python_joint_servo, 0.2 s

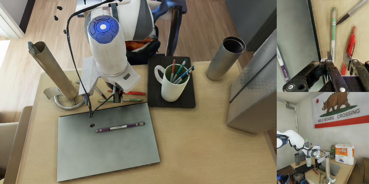R joints -20 52 16 -85 -19 135 -85, 704 -75 43, -1 1 -100, -100 5 1, 29. Camera 1013 -17 667, -45 2 -89, 6 100 -1
arm.servo_j([-0.341, 0.914, 0.283, -1.487, -0.326, 2.365, -1.484])
arm.gripper.move(0.029)

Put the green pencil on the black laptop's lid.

arm.servo_j([-0.341, 0.923, 0.284, -1.476, -0.325, 2.367, -1.488])
arm.gripper.move(0.030)
